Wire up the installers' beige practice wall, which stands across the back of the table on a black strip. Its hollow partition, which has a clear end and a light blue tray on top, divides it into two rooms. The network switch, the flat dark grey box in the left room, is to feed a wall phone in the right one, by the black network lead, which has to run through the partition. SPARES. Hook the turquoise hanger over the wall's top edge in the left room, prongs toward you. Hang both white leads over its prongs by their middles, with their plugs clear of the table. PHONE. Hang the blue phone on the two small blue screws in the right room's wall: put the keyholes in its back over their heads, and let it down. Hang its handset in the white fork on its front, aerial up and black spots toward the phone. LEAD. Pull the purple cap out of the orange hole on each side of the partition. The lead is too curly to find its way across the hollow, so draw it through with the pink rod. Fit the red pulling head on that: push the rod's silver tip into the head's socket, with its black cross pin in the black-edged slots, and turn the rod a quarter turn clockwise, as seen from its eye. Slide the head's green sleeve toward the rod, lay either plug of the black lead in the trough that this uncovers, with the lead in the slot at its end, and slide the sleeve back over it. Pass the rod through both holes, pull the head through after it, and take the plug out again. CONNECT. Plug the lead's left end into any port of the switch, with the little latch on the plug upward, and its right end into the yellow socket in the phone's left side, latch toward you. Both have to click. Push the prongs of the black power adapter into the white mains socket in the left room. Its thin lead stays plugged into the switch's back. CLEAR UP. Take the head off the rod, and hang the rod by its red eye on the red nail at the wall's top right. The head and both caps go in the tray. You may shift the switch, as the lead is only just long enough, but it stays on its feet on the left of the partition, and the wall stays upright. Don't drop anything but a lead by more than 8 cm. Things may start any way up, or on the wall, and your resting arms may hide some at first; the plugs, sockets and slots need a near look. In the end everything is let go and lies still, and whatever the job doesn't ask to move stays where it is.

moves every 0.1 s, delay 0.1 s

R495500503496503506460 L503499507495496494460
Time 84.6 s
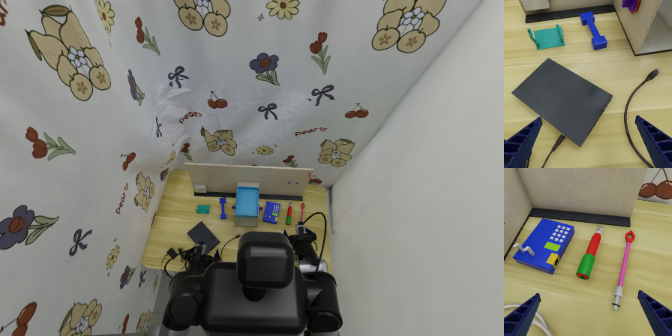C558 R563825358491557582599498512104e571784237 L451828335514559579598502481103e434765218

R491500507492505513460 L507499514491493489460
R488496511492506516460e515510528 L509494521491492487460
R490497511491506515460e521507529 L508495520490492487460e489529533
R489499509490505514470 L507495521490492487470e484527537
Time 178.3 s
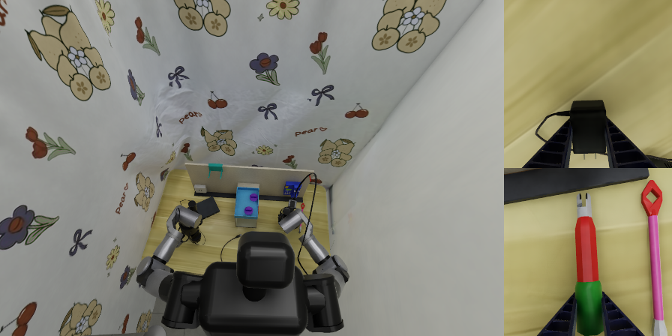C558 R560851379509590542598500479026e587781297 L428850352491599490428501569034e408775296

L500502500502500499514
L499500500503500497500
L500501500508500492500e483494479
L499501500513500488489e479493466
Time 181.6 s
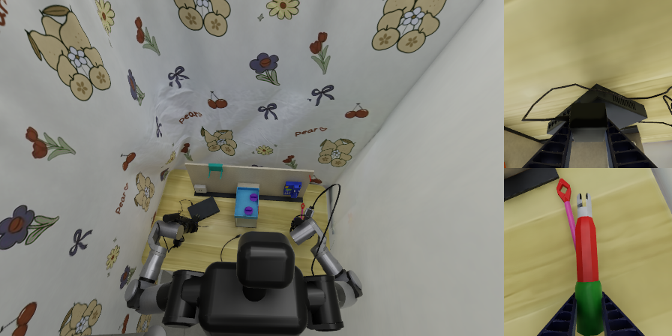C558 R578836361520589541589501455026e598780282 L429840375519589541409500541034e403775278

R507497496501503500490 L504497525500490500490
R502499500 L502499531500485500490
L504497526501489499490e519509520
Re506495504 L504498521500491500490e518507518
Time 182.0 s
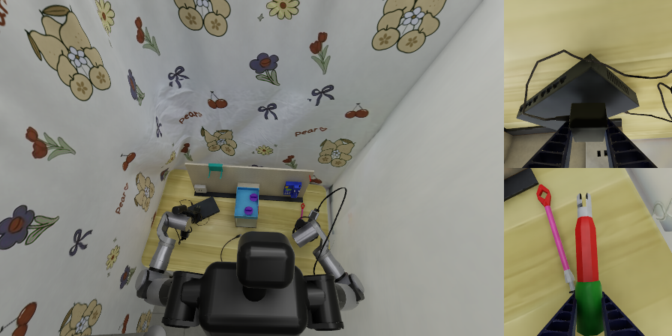C558 R581835359523588541587501450026e599780280 L430839386511589544403500524034e409779288

Re507494505 L501498522500490500490
L504496523501491500490
L501499516500493500490
L502500513500497500490
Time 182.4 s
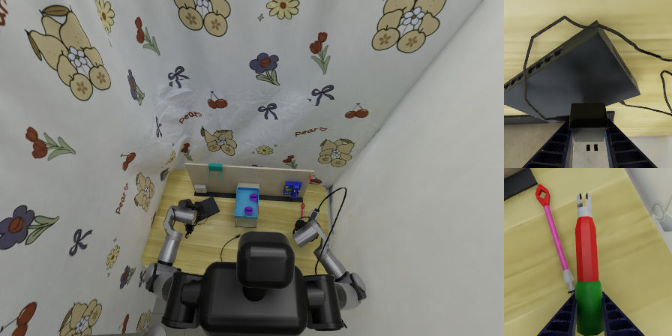C558 R581835359523588541587500450026e601779280 L431838394505589545401500511034e415780295

L501500511
L502499510500499500490
Re506494505 L501499509
Re507494505 L501499507
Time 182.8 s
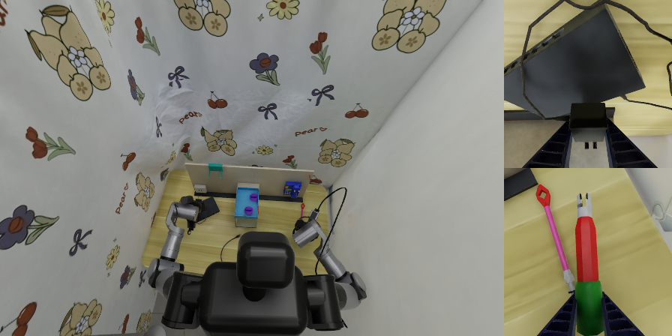C558 R581835359523588541587501450026e601779281 L431838398504589545400500508034e418780299

L501500506500499500490
L501499507
L501499507
L501499506
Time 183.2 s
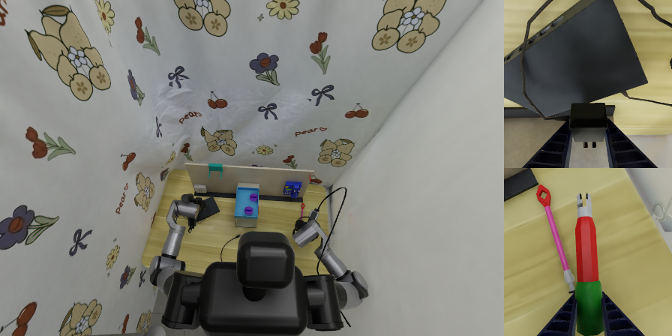C558 R581835359523588541587500450026e602778281 L431838400504589545400500507034e419779301

L501500503
Re504496504
Re504496504
hold
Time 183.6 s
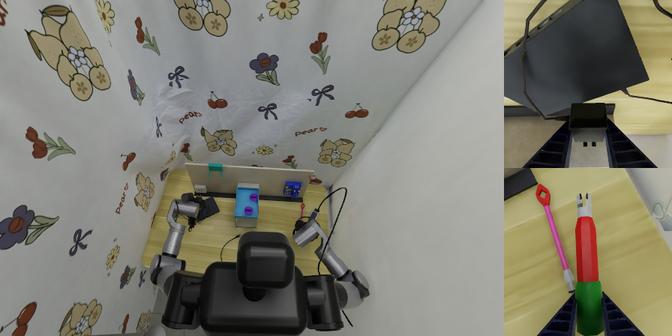C558 R581835359523588541587500450026e603777282 L431838401504589545400500507034e419779302

hold
hold
L501499503
L501499505
L500499506
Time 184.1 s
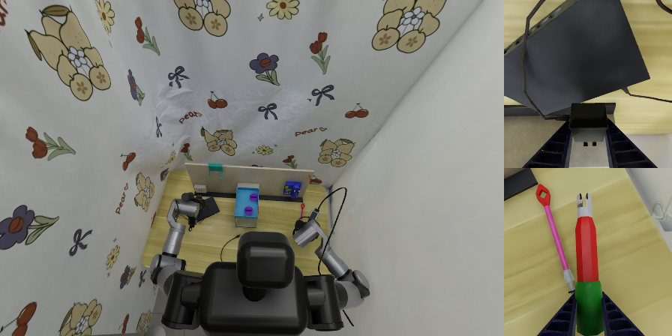C558 R581835359523588541587500450026e604777282 L432838402504589545400500507034e419779303

L500499504
L501499504
L501499504
L501499505
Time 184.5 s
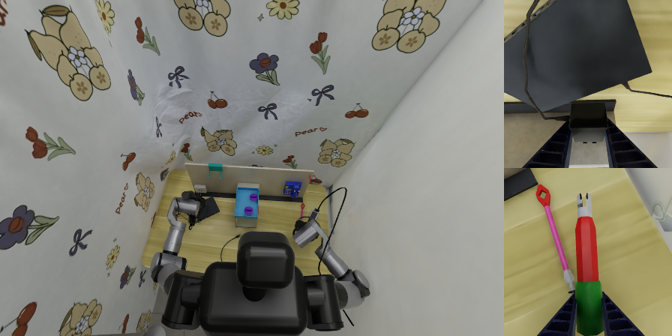C558 R581835359523588541587500450026e604776282 L432838404503589545400500507034e420778304

L500500504
L501500504501499500490
L501500505
L501499505
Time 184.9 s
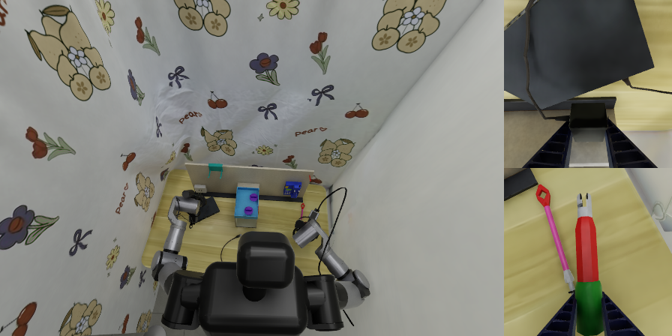C558 R581835359523588541587500450026e604776282 L432838406503589546400500507034e420778306

L500499505
L500500504
L500500504
L500500503
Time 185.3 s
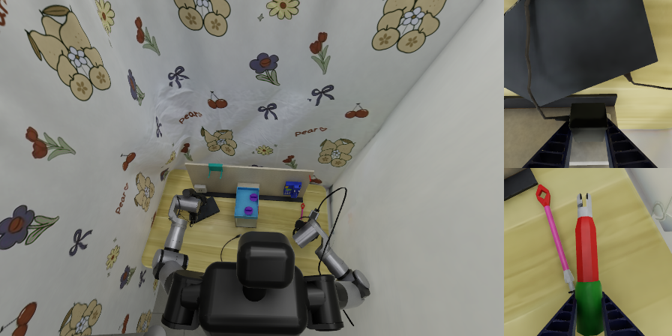C558 R581835359523588541587500450026e604776282 L432838407503589546400500506034e421777307

L501500504
L501501504
L501500504
L501500504
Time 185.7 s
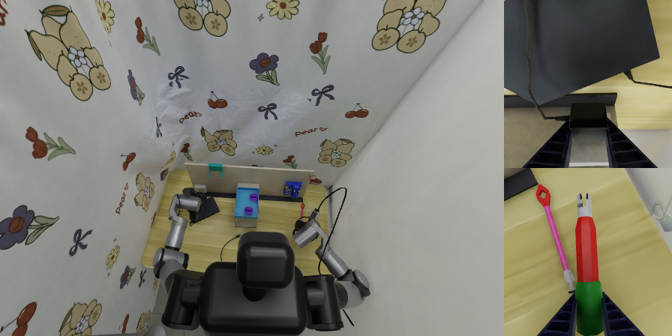C558 R581835359523588541587500450026e604776282 L432838409503589546400500506034e422777309

L501499504
L501499504
L501499505
L501499505
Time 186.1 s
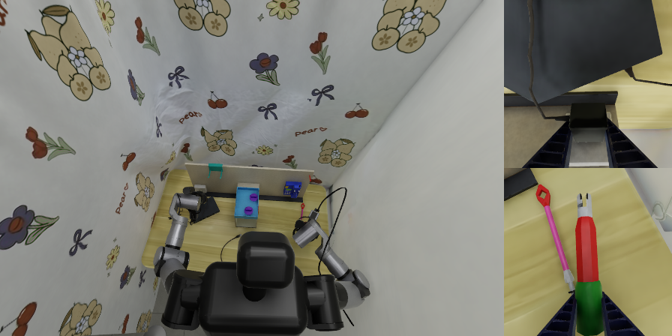C558 R581835359523588541587500450026e604776282 L432838410503589546400500506034e422776310

L501499504
L501499505
L501499505
L501499505
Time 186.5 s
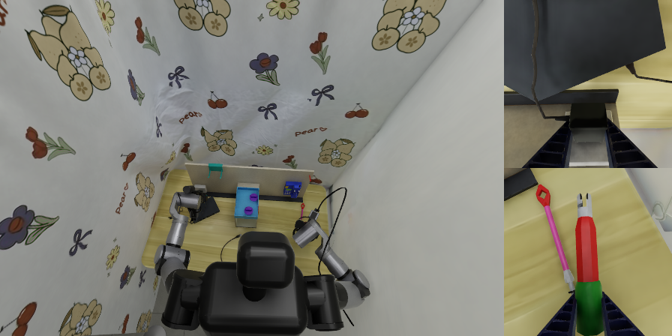C558 R581835359523588541587500450026e604776282 L432838411503589546400500506034e423775311

L501499503
hold
hold
hold
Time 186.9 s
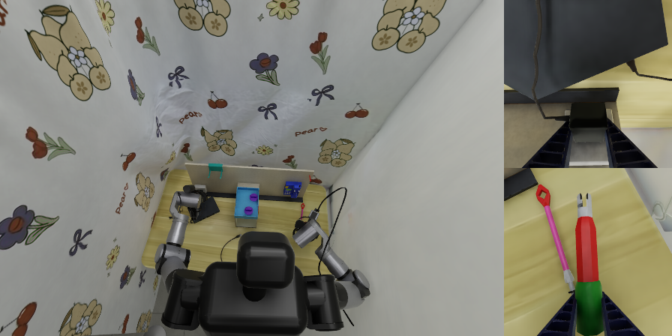C558 R581835359523588541587500450026e604776282 L432838412503589546400500506034e423775312

L500499502
L500499502
L500499502
L500500500
hold
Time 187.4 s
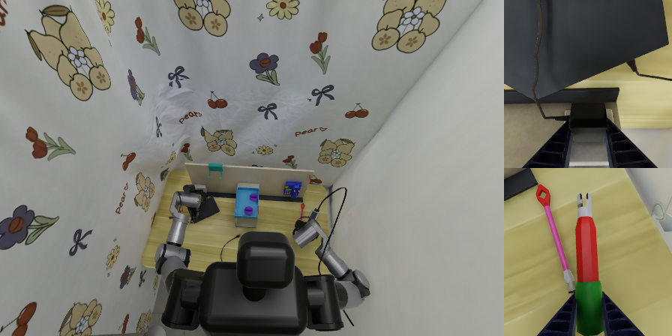C558 R581835359523588541587500450026e604776282 L432838412503589546400500506034e423775312

hold
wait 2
L500500501
L500500502
L500500503
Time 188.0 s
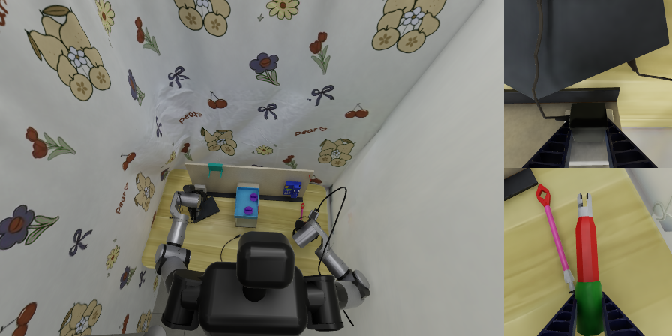C558 R581835359523588541587500450026e604776282 L432838412503589546400500506034e423775312

L500500500
hold
hold
hold
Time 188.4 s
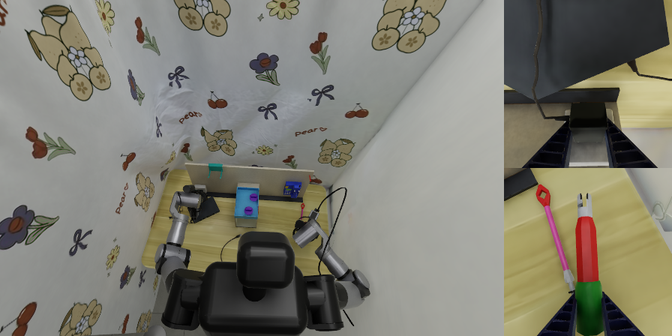C558 R581835359523588541587500450026e604776282 L432838412503589546400500506034e424775312

hold
L500500500499500500514
L500500500499500500513
L500500500500500500511
L499502498
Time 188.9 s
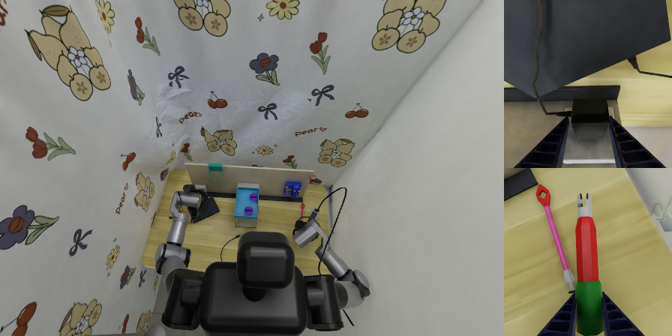C558 R581835359523588541587500450026e604776282 L432838413503589546400500506045e423775312

L499487489
L499472481
L507475476499504501500
L517488472498509502500
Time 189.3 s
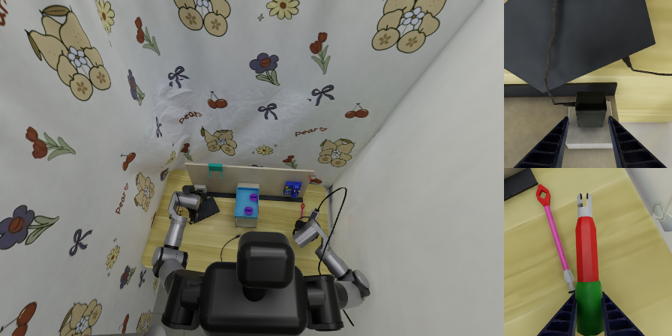C558 R581835359523588541587500450026e604776282 L433832408503589545400500507045e421776309

L516496477498508501500
L516500478497508502500
L521503476497510502500
L525505473497512502500
